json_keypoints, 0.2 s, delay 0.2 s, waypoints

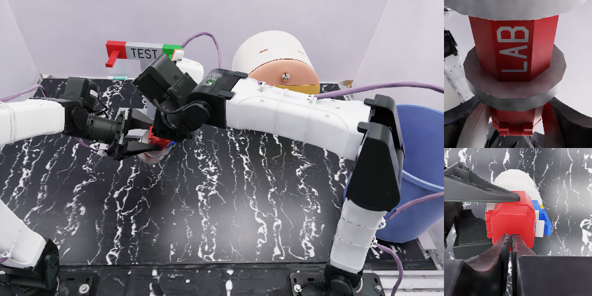R 257 75 226, 73 27 -63, 9 -95 -30, 0. L 277 100 179, 14 -89 -44, 91 -6 41, 46. Camera -254 -10 708, 69 -6 -72, -2 -100 6
{"right": {"points": [169.2, 42.2, 301.7, 256.0, 84.1, 229.4, 257.8, 65.2, 223.4]}, "left": {"points": [260.8, 206.3, 230.9, 307.6, 97.7, 192.1, 247.3, 101.4, 165.3]}}

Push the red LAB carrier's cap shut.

{"right": {"points": [176.4, 34.5, 289.6, 262.1, 79.3, 217.9, 264.1, 60.5, 211.3]}, "left": {"points": [260.0, 204.6, 231.4, 285.4, 97.3, 183.2, 267.2, 98.5, 175.1]}}
